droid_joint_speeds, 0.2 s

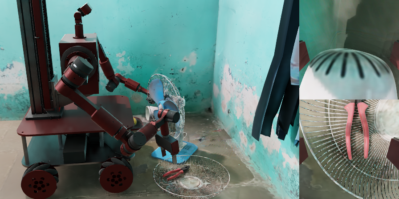R joints 139 -74 -140 -78 42 92 16, 461 -205 119, 17 9 -98, 44 -90 0, 92. L joints -109 -70 132 -64 11 73 -42, 579 609 63, 30 54 -79, 11 -84 -54, 92. Camera 133 -1769 1051, 13 93 -34, 99 -14 0

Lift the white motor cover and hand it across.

[0.00, 0.00, 0.00, 0.00, 0.00, 0.00, 0.00, 0.00, 0.06, 0.02, 0.00, -0.13, 0.00, 0.07, 0.00, 0.08]
